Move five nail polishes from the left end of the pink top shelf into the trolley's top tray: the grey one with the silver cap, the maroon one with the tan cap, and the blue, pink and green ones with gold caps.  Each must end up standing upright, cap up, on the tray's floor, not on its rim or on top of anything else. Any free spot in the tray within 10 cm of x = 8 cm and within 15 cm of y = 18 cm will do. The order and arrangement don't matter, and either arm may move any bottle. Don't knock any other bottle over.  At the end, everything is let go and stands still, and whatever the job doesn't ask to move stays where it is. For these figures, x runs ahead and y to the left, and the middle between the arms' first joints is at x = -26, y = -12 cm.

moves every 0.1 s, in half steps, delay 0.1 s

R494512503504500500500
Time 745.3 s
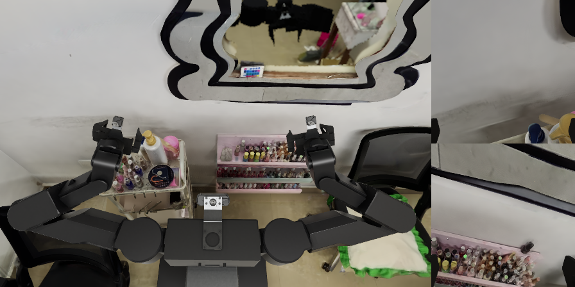C557 R580685385503540592596474508099e641695311 L426680384500531595595531490099e362695312

R485522506508502503500 L500502500498500498500
R462562514512502503492 L500504502494500497500
R437594522518498504492 L500506504490502495500
R413632525516494504487 L499504508487502493492
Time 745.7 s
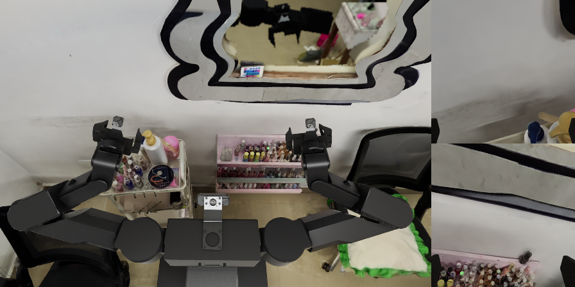C557 R578691389508525597597478497091e637699320 L426682384501535594595529488099e362694312

R407646526518494504492e436564664 L497502512487500493492e502484500
R400662530512492505487e421614657 L501504514483500490488e504480504
R412664535510498505492 L497504514481500492494
R428658533507504509487 L498510518477502490487
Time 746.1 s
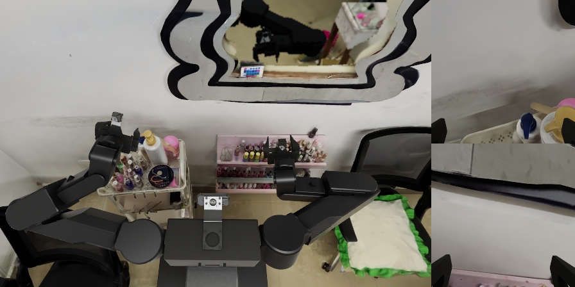C557 R560714393505504600598483496074e625716344 L426683386504545589596523484084e363693312

R429654523501506508492 L498508520475500487491
R431640503495508510488e419686485 L498506520473498489486
R430636495489506511493e417676463 L500506520473500489492e508470517
R431636485488506515487 L500506520473498489486e509466511
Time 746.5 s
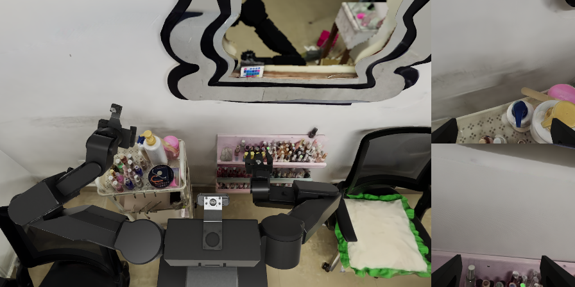C557 R544741393506505600599488495058e609749348 L427687388509562578597512479066e364691316

R433634483487508513491 L490504519475494493491
R429630485487508511487 L498506520475498493488
R427636482487508509493e409600446 L500508518477498494494
R439634492489512507491e415582451 L498504516480496496491
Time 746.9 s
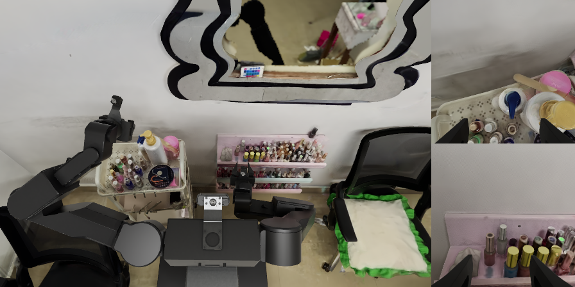C557 R532761391508510599600497492043e595769342 L426689391510573567598505480052e365687318

R454642495485518506495 L497502514484496496495
R479604526492520499500 L499502510486498497494
R495578544496520498500 L499504508488498499500
R514542560498518500500e469516491 L499498506494498499500
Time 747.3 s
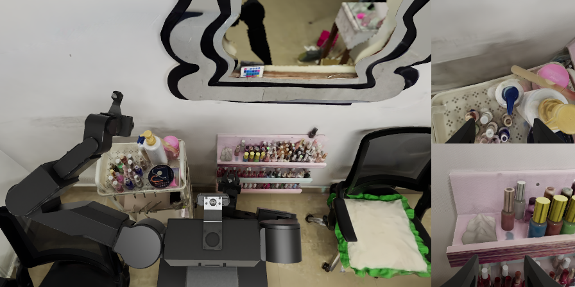C557 R524784393517517597599500483036e580781336 L425691393511580559598501481043e366682319

R521514573498514500500e481504504 L502496504496500500500
R522498575500512500500 L502498504e505474490
R521488573502510500500 L502496504e505470486
R514486556504506500500e486506497 L498494502
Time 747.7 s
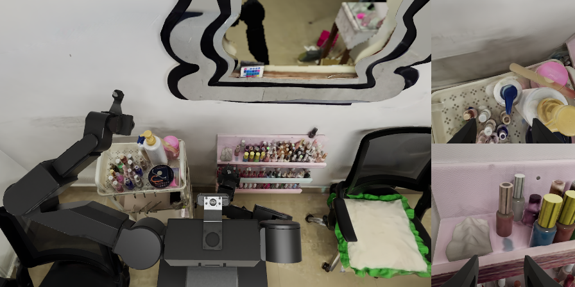C557 R526788405524519595597499476036e576783336 L425691393511582557598500481042e367679318

R514488538504506500500e486516478
R513504511498508502500 L502496502
R508514497 Le503484492
R506506499 Le503486490
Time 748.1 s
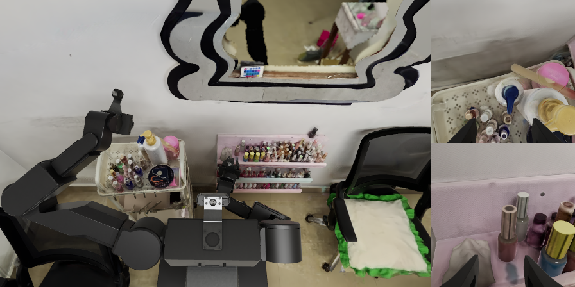C557 R527785412525517595597500475036e575783336 L425690393511581557598500481042e367677317

R506504499 L498496498
R506504499
R506504499
R506504499
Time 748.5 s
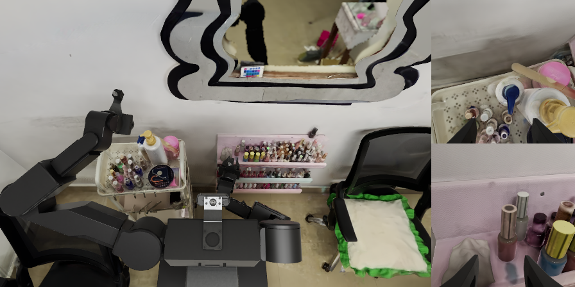C557 R527785412525517595597500474036e575783336 L425691393510582556598500481042e367676316

R502504498
hold
hold
hold
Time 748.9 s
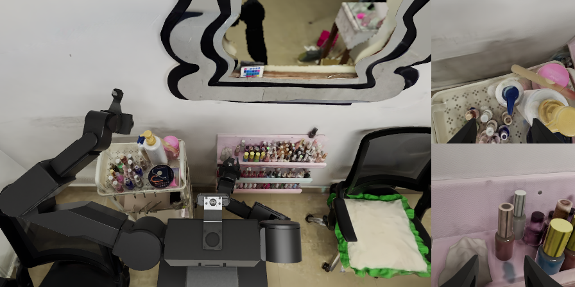C557 R527786412526518595596499474036e575783335 L425690393511581557598500481042e367676316

hold
hold
R506510505
R509518509498500500500
R519518534
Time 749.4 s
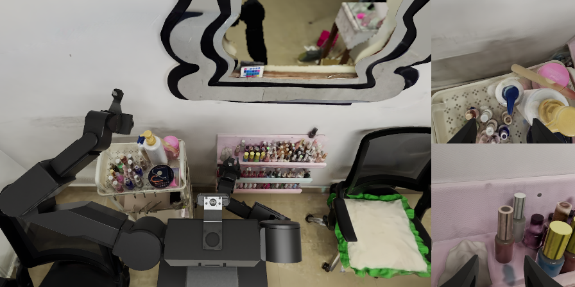C557 R528786413526517595596500473036e574784335 L425690393511581557598500481042e367676316

R524506561500500500500e498502498
R529498567e494500501
R526506557
R514510542
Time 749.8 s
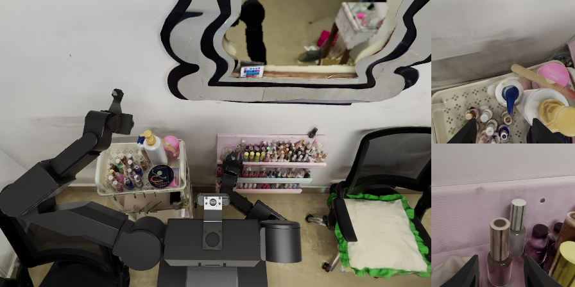C557 R532789422526517595596500474036e574784334 L425690393511581557598500481042e367676316

R512500537
R507492531
R504492523
R501490514
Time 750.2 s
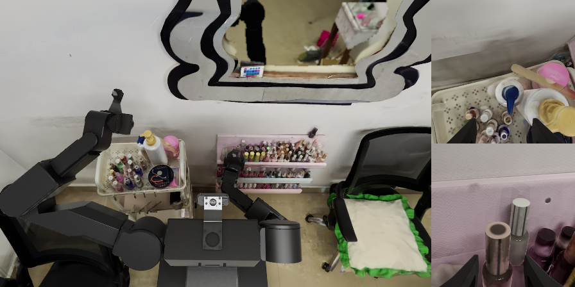C557 R533791426527518595596499473036e573784335 L425690393511581557598500481042e367676316

R501488512
R499488510
R499488510
R499488510
R499488510
R499490508
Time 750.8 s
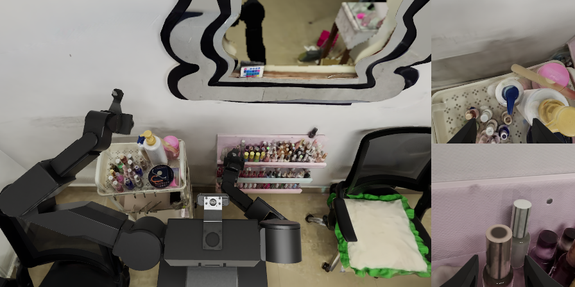C557 R533790428527518595596499473036e573784336 L425690393511581557598500481042e367676316

R500496504
hold
hold
R500500500500500500472
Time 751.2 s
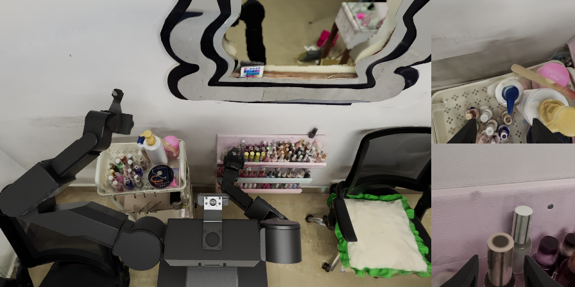C557 R533790428526518595596500473036e573783336 L425690393511581557598500481042e367676316

R500500500500500500472
R500500500500500500484
R500500500500500500491
R500500500500500500491
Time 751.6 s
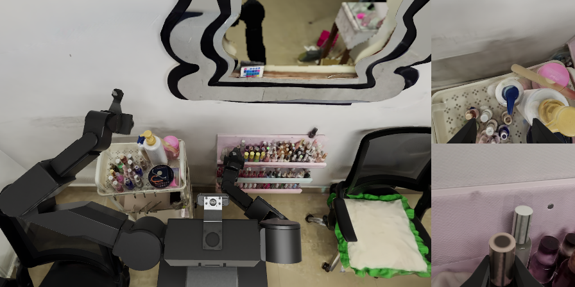C557 R533790428526518595596500473017e573783336 L425690393511581557598500481042e367676316

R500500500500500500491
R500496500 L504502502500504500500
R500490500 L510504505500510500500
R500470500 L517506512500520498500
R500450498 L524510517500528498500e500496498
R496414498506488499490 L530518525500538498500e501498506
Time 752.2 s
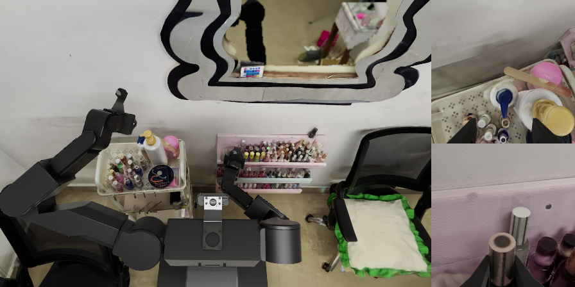C557 R534789428528520594596500472017e575782338 L429690395518580557595501469042e367676316

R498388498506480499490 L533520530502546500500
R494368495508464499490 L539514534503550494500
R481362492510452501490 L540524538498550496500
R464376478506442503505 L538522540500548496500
